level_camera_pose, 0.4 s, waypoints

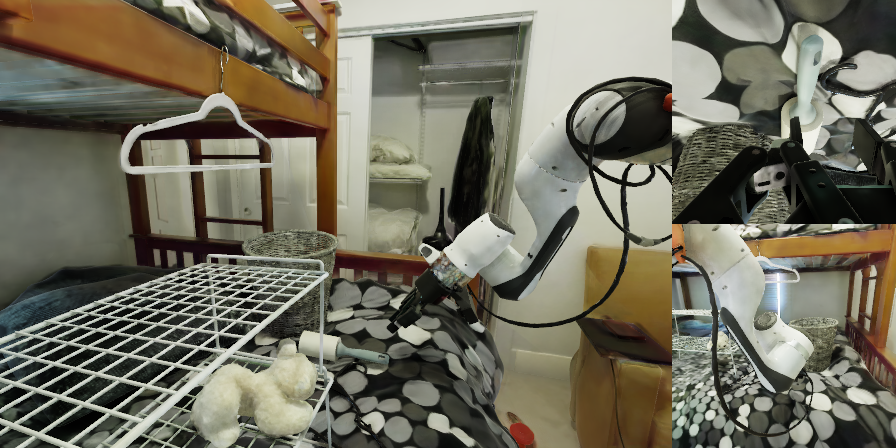R 145 403 733, -60 78 18, -29 -1 -96, 43. Camera 628, 0 21 98, 100 -1 0
R536601433440578518471499404043

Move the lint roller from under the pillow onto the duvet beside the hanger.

R537600433441579518470500405042
